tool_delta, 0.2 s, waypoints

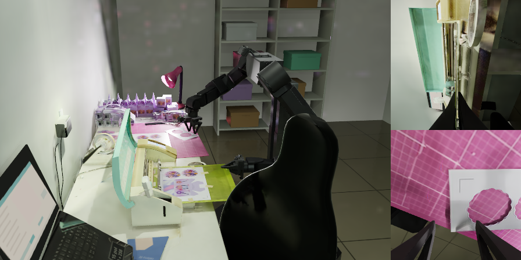R -18 761 2069, -3 100 -2, -63 -1 78, 54. L 131 766 1585, -100 -1 -9, -1 100 0, 2. Camera 805, 0 34 94, 100 0 0

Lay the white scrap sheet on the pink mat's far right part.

R501506525500496501501 L500503463499500501498
